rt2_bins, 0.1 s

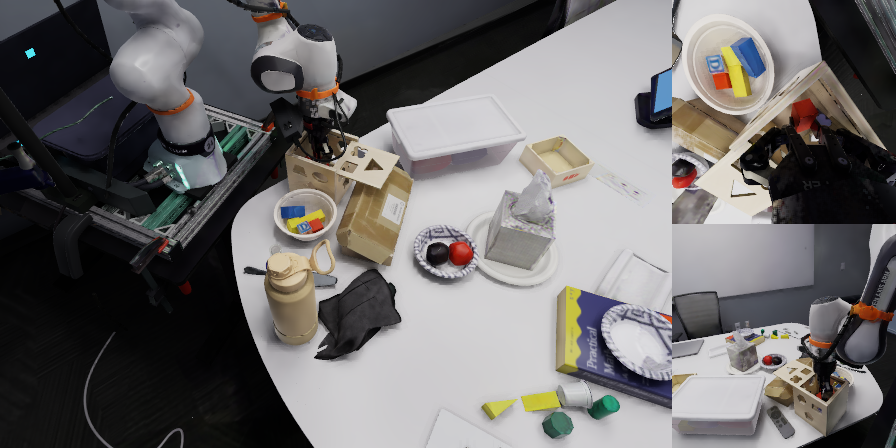R 291 130 87, 0 -2 -100, -71 71 -2, 34. Camera 662 -571 834, -26 56 -79, 91 42 0

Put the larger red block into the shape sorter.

0 128 128 128 128 128 128 254
